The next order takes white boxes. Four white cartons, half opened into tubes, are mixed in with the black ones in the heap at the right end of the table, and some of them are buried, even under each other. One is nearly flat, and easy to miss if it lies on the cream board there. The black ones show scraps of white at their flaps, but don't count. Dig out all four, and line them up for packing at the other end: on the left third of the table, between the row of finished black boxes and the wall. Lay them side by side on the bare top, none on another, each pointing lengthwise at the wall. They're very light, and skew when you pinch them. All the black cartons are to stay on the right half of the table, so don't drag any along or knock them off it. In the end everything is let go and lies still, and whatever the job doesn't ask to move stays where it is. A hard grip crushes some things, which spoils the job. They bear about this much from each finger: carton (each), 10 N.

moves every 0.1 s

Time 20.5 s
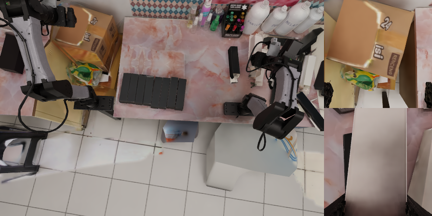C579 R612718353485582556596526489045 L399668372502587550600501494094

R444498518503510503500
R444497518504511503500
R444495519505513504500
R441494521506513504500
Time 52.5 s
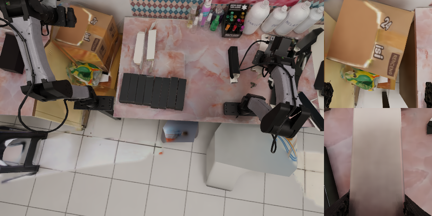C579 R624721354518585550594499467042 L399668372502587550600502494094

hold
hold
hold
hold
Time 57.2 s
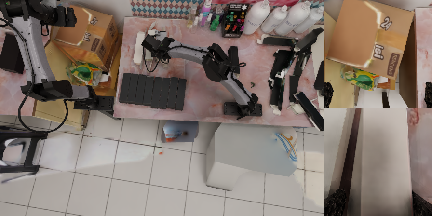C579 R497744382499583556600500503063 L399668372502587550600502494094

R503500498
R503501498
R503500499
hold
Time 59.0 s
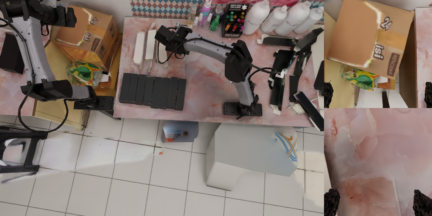C579 R525724375518585549596495474075 L399668372502587550600502494094

R589484493502533503500
R588482492503533504500
R587482490503532504500
R587484489502532503500
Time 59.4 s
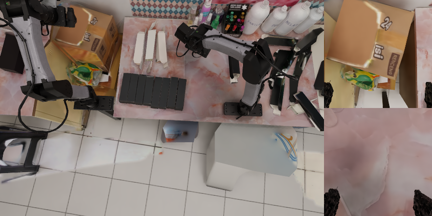C579 R552722372531586541583497444075 L399668372502587550600502494094

R587486487501532502500
R587488483501532502500
R587490479500533502500
R586490474500533502500
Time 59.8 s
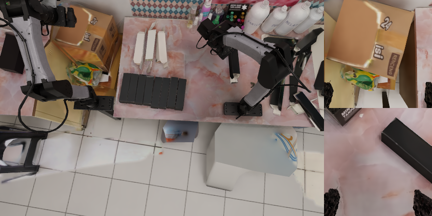C579 R580719368542586530560499420075 L399668372502587550600502494094

R584491471500533502500
R582493466499533502500
R580495463498533503500
R577496459498531503500
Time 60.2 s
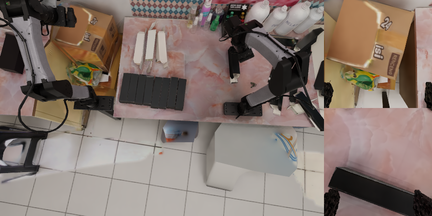C579 R604718361549586516531500405075 L399668372502587550600502494094

R574497456498529504500
R570498452498527504500
R567499451498525505500
R563500448497524505500
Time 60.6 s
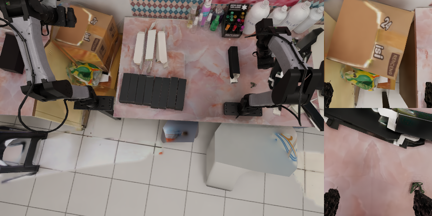C579 R630717348550586499495502400075 L399668372502587550600502494094

R560501448498523505500
R556502447499522505500
R555502448501521505500
R553502449502520505500
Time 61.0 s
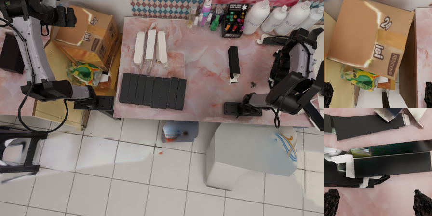C579 R654717326543587478459498409075 L399668372502587550600502494094

R554502451503520504500
R554502452504520503500
R556502455504520502500
R556502462505523501500
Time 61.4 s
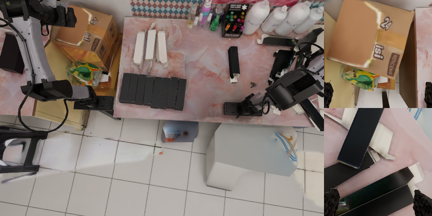C579 R668718307532589467436495424075 L399668372502587550600502494094

R556500467507526499500
R553505470507521498500
R550510468506516498500
R540514475506511498500
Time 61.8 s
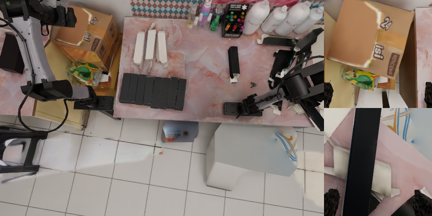C579 R685722292520590460416495446075 L399668372502587550600502494094

R534515482505508497500
R527513492505505497500
R522511496505504496500
R517505500505502496500
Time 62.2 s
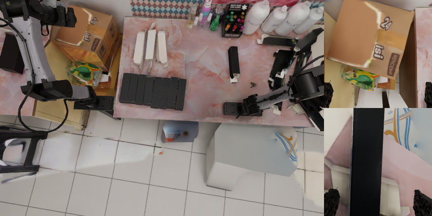C579 R690727288517590460413495451075 L399668372502587550600502494094

R513501500504502496500
R511498501504501497500
R510499502504501497500
R509498502504501497500
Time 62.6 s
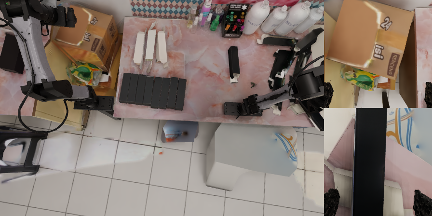C579 R691727288518590460413496452075 L399668372502587550600502494094

R508499501504501498500
R507499501503500498500
R505499501
R502500502
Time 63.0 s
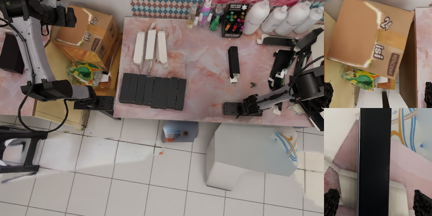C579 R693727288519591462412498453075 L399668372502587550600502494094

hold
hold
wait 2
R502505501
R503511502
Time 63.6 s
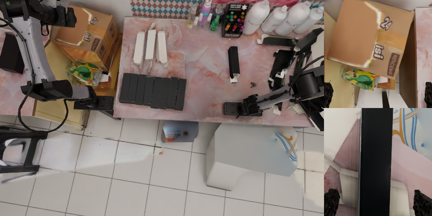C579 R693727288519591463412499452075 L399668372502587550600502494094

R503517502
R501521501
R498523500
R495526500
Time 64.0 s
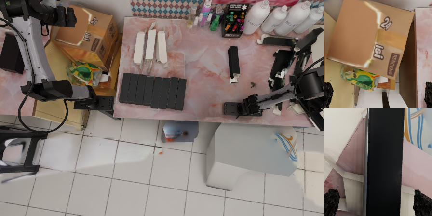C579 R695732288520591463412500452075 L399668372502587550600502494094

R494526500
R494524499
R493518499
R493512500
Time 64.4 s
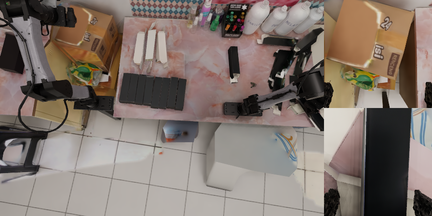C579 R696736288520591463412500452075 L399668372502587550600502494094

R493509500500501502494
R492508499500501502494
R491508499500501503488
R491508499500501503488
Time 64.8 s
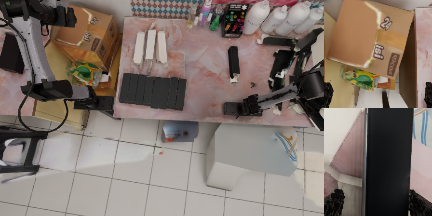C579 R696737288521591463412500452063 L399668372502587550600502494094

R491507499499501503488
R493506499499500502488
R496503499500501501488
R499501500500501500488
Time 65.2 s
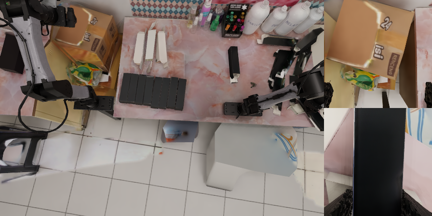C579 R693739288518591463412498452047 L399668372502587550600502494094

R501499500500501499491
R501499500500500499495
hold
hold
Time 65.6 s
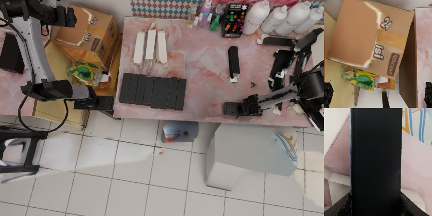C579 R694739288519591463412499453040 L399668372502587550600502494094

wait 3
R500491500
R499483500
R500468501
R500453502
R505445515
R507443527
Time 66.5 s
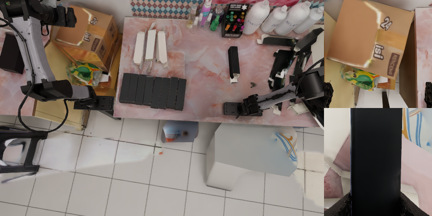C579 R695732289518591463412499453040 L399668372502587550600502494094

R504459533
R499473530
R494487515498502503500
R494494504497503504500
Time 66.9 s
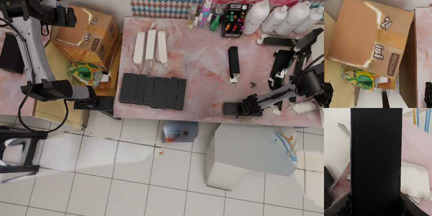C579 R698722299522591465413503451040 L399668372502587550600502494094

R496496499497502503500
R498494500497501501500
R500493500
R501493500
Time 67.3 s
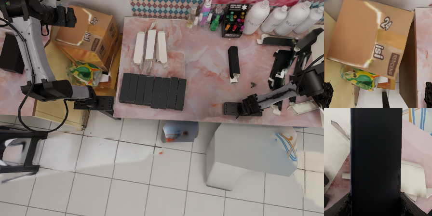C579 R696722299519591464412500453040 L399668372502587550600502494094

R501494500
R501496500
hold
hold
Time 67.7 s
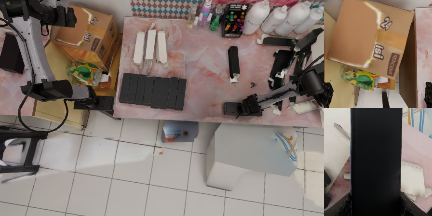C579 R697721299519591462412499453040 L399668372502587550600502494094

hold
hold
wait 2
R502499506501491500500
R504499512501483500500
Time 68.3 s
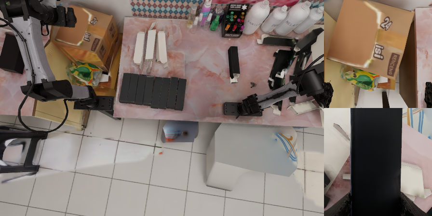C579 R697721299519590462413498451040 L399668372502587550600502494094

R506498519501472500500
R507498525502464500500
R507497529503459500500
R509492532505457498500
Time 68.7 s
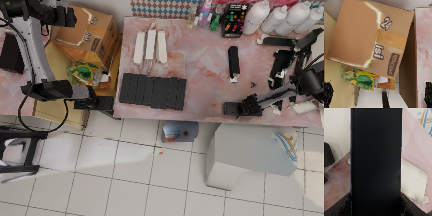C579 R698723305525591467432493427040 L399668372502587550600502494094

R511491534506455497500
R511491536507454497500
R511492537507453498500
R511491538506452498500
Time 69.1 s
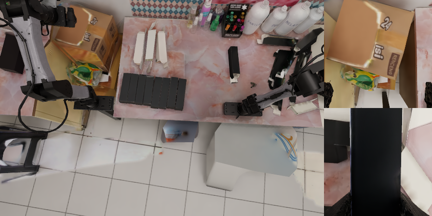C579 R700722312532592479461493408040 L399668372502587550600502494094

R510491539506452497500
R509490540507452497500
R509489541507452497500
R510488541508451497500
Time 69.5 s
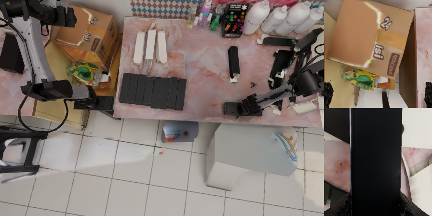C579 R701723320533594495502494400040 L399668372502587550600502494094

R512487542508451496500
R514487543508451496500
R513493539507451497500
R509497536507451499500
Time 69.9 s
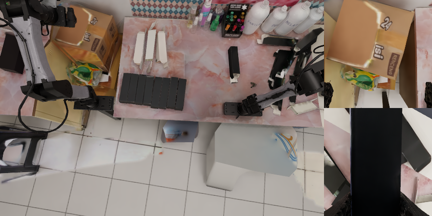C579 R704721330531594513549496413040 L399668372502587550600502494094

R505499532506451500500
R502499528506452500500
R502508530507457500500
R502517531507462500500
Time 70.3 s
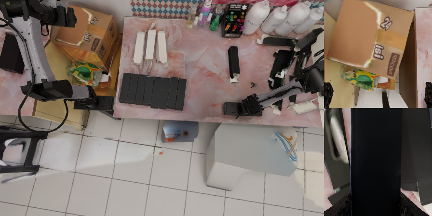C579 R706723337521595524580497440040 L399668372502587550600502494094

R502533527507474500500
R501544522507483500500
R502540519509489498500
R502536517509492498500
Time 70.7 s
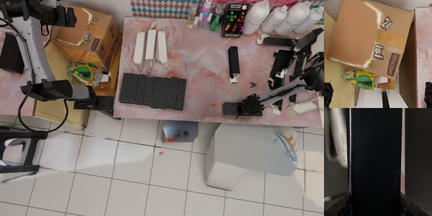C579 R705735339514596525587500451040 L399668372502587550600502494094

R504525516509494497500
R505517516509495496500
R503510515509495496500
R501506514509495497500
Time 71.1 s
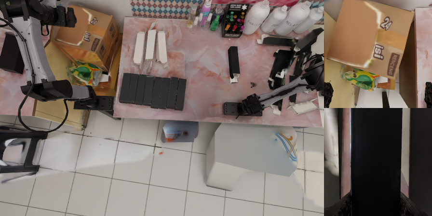C579 R706741340515595526588499452040 L399668372502587550600502494094

R500504513509496498520
R499503513508496499520
R498503512508496500511
R497503512508496500500
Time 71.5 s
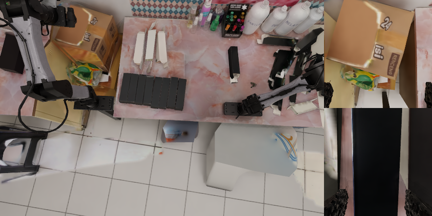C579 R707742341516595528588498453059 L399668372502587550600502494094

R497502510507496500500
R498501508505497500500
R500499506504498500500
R501499503
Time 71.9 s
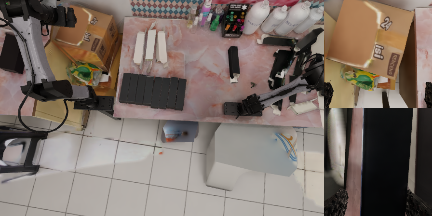C579 R706742343516593533590501456059 L399668372502587550600502494094

hold
hold
R500501498
R500501498
R500500498
R500500498
R500500498
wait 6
R500490499
R500481499
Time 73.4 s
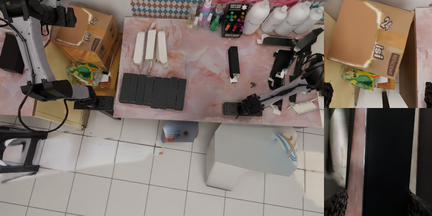C579 R706742344515593534590502456059 L399668372502587550600502494094

R500464499
R503447500
R501434490501504497500
R495427478502508496500
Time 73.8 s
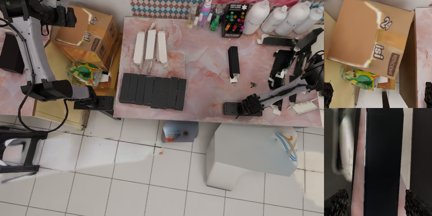C579 R706734343513593534590503456059 L399668372502587550600502494094

R486439456503518495500
R483456439505527494500
R477479428505534494525
R481490428505536493525
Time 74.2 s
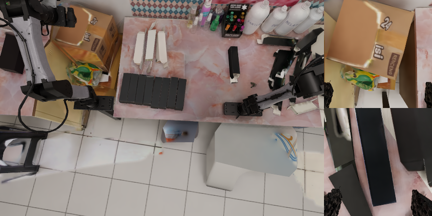C579 R697724324522592532575505435077 L399668372502587550600502494094

R491495436505537489513
R498495442505537486500
R502502450503533485500
R505509454502529485500
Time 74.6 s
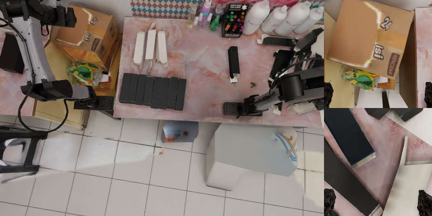C579 R689730306534591524549505413083 L399668372502587550600502494094

R510510465501523486500
R513508473500520486500
R517500482499515485500
R518496485499513486500
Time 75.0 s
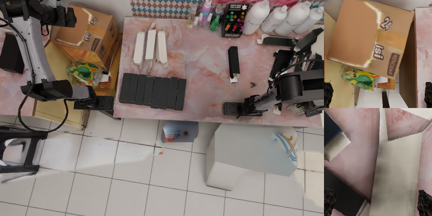C579 R687738299540590520535505406084 L399668372502587550600502494094

R518490488499510487500
R517486490499507489500
R515485492499505490500
R512486493498504492500
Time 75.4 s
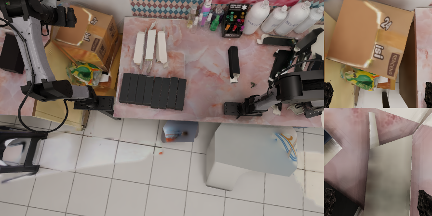C579 R688739298545588518530504405084 L399668372502587550600502494094

R510487494498504492500
R510487494498503493500
R508488495499503493500
R506491496499502495500
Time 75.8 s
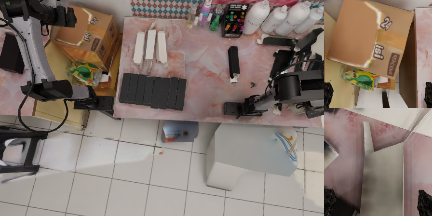C579 R690737297549586516528502404084 L399668372502587550600502494094

R504495498499501497500
hold
hold
hold
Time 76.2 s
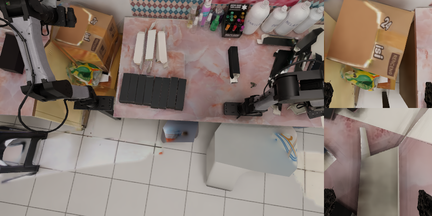C579 R691735296552584514527500404084 L399668372502587550600502494094

hold
R500506499
R501511497500500501500
R501517497
R501522498
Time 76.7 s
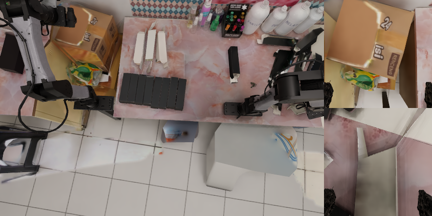C579 R692737295552584514526500403084 L399668372502587550600502494094

R500525499
R500524500
R502521500
R502519500
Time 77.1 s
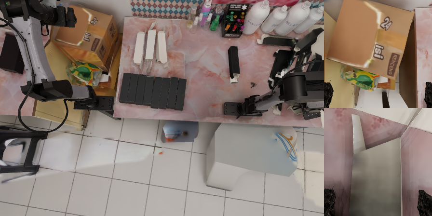C579 R691743295551585514526500403084 L399668372502587550600502494094

R502514500
R501510500
R501507500501499501494
R499507500501499501494
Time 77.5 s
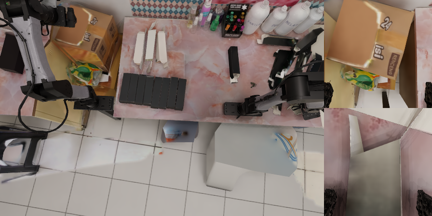C579 R692744295553584513526499403080 L399668372502587550600502494094

R498508500501499502488
R497509501500499503488
R497507501500499503488
R498504501500499501488
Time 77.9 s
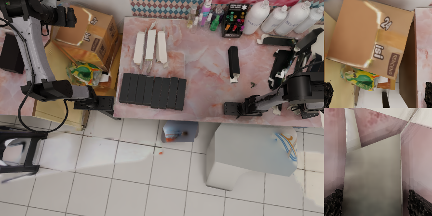C579 R692746295552585513525500403062 L399668372502587550600502494094

R499501501500499500488
R500501501500499500488
R500501501500499500492
R499501501500500501495
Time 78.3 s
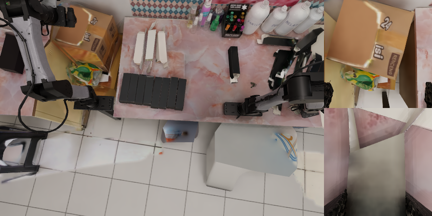C579 R692746294552584513525499403049 L399668372502587550600502494094

R498502501
R498502501
R498502501
R498501501
R498501500
R498494500
R498486500
R498474500
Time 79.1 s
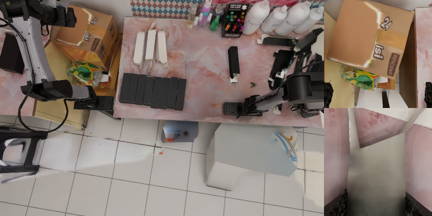C579 R691746295550585513525500403049 L399668372502587550600502494094

R499461500
R501441501
R502428503500500496500
R490436509500500497500
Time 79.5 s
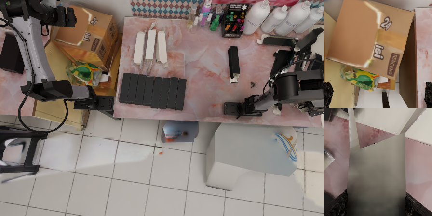C579 R692731295551585514525500403049 L399668372502587550600502494094

R477452516
R469473519
R472484518
R482490509
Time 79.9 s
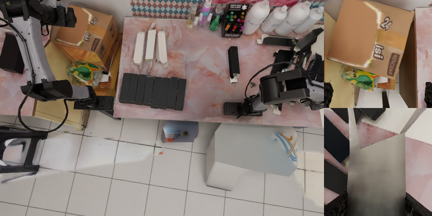C579 R686722301551585516528501404049 L399668372502587550600502494094

R489494503499503500500
R494496499499503499500
R497494499499503498500
R498494500500502497500
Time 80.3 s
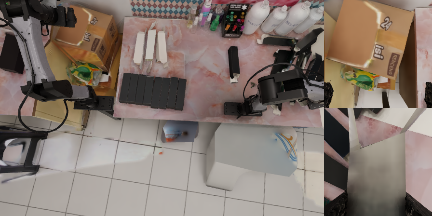C579 R683723301549586515527502404049 L399668372502587550600502494094

R499492500500502497500
R499493500500501497500
R500495500
hold
